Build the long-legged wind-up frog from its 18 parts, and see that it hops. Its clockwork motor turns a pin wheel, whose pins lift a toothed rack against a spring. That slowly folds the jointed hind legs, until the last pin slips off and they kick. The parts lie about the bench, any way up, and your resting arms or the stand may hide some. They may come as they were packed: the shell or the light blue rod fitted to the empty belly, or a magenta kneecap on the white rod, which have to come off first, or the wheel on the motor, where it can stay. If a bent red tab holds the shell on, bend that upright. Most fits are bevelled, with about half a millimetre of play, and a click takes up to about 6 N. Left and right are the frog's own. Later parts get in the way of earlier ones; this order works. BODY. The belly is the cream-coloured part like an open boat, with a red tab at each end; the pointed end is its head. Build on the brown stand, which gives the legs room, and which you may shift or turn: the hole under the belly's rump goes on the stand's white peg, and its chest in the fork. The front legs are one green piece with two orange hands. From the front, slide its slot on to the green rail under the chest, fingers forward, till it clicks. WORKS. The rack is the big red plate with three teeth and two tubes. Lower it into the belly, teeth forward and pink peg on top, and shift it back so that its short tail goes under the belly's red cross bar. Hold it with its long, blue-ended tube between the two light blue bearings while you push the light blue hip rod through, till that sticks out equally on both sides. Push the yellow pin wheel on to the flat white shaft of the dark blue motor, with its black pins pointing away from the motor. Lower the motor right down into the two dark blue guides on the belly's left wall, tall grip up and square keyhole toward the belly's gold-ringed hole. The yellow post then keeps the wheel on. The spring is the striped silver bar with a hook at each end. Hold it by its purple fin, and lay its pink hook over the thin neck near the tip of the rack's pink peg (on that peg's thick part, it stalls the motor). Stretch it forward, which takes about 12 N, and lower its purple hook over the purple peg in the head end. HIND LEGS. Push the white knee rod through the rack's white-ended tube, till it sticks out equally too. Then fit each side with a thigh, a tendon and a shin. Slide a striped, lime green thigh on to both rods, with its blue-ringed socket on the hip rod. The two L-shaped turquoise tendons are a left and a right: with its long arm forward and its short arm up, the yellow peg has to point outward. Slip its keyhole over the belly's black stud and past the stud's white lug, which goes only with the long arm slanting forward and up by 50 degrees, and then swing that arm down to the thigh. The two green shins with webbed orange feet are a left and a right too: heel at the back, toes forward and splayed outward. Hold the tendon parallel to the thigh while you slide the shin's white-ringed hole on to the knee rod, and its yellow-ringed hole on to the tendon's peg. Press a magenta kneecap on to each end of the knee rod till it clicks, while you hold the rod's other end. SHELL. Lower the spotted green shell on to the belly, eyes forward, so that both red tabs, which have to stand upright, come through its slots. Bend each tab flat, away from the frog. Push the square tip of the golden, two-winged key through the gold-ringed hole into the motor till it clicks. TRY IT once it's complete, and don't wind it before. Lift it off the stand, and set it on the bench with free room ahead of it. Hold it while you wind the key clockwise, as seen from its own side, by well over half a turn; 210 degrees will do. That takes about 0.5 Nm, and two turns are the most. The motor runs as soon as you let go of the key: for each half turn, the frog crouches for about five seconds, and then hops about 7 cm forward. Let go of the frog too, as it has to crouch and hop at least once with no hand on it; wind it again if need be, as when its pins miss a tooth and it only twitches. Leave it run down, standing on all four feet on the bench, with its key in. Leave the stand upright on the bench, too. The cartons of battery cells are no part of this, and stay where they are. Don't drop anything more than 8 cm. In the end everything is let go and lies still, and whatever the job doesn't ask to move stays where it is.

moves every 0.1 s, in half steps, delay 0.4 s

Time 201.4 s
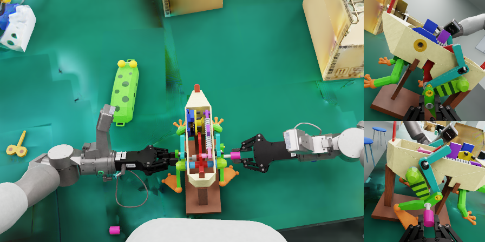C561 R517733351403525502496477597017e608665295 L485730349600501503503447415016e394674291

L503494507
L503488517
L502490514
L498492510
L499498504
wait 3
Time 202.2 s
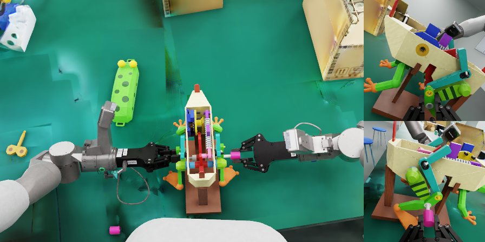C561 R517733351403525502496477597017e608665295 L486729351600501502503446416016e395674292

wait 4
R498500500
R494500501
R492500501
R492500501
R492500499
R492500499
R490500500
R490500500
R490500500
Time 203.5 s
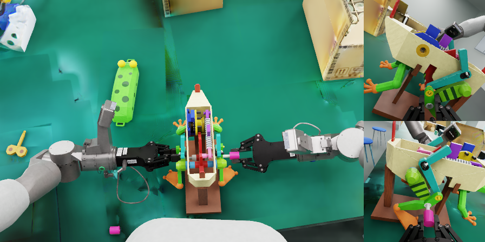C561 R516733351403525502496477597017e608666295 L486728351600501502502447415016e395674292

R490500498
R490500498
R490500500
R490500500
R490500500
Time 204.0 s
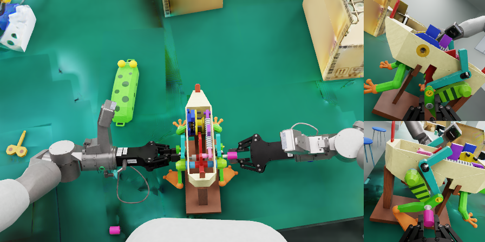C561 R515733351403525502496477597017e608666296 L486728351600501502502447415016e395674292

R490500500
R492500501
R496500499
hold
hold
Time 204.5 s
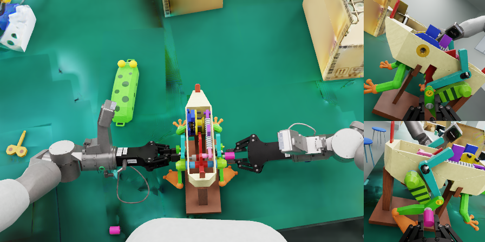C561 R513733351403525502496477597017e607666296 L486728351600501502502447415016e395674292

hold
hold
R496500501 L502500500500502502490
R494500501 L502498500501502504490
hold
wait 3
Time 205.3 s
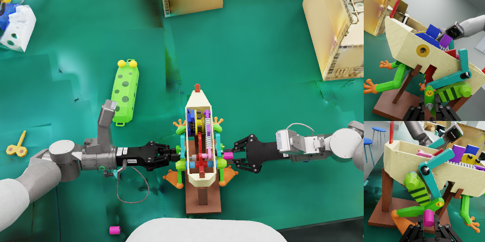C561 R512733351403525502496477597017e607666296 L486728351600502502503447415016e395674292

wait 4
L500500500500500500514
L500500500500500500512
L502500500500500500509
hold
hold
